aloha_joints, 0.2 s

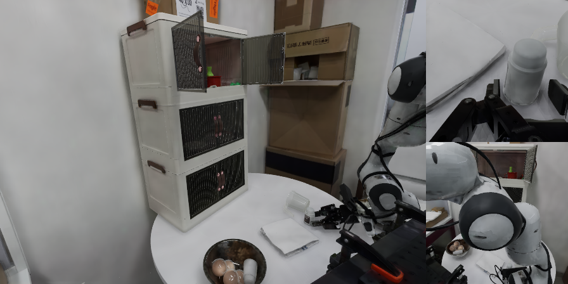R joints -50 85 4 -85 87 120 10, 498 -223 19, 70 57 -43, 64 -77 2, 58. Camera 22 472 612, 86 -43 -29, -46 -88 -5
[-0.879, 1.486, 0.078, -1.483, 1.512, 2.098, 0.177, 0.66]

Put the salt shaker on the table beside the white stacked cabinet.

[-0.874, 1.188, 0.053, -1.782, 1.458, 2.113, 0.174, 0.66]
